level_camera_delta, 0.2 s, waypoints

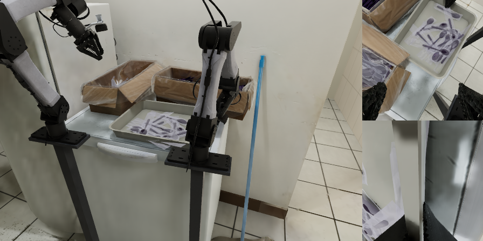R 117 524 848, -38 92 12, 86 40 -31, 9. L -319 212 895, 55 83 12, 23 -1 -97, 93. Camera 542, 0 50 87, 100 0 0

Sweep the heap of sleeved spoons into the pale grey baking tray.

R504504499499500497491 L500500500500500500501
